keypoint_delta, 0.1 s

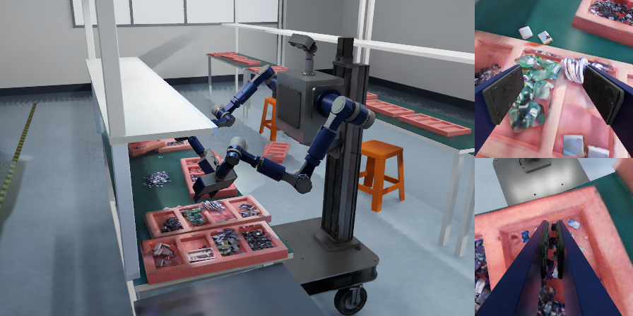R -63 820 1885, 56 83 -4, -6 -1 -100, 7. L -137 748 1590, -40 74 54, 80 -1 59, 65. Camera 857, 0 34 94, 100 0 0

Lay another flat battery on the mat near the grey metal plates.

R500496500501499493502499506 L508501494507499503498499500
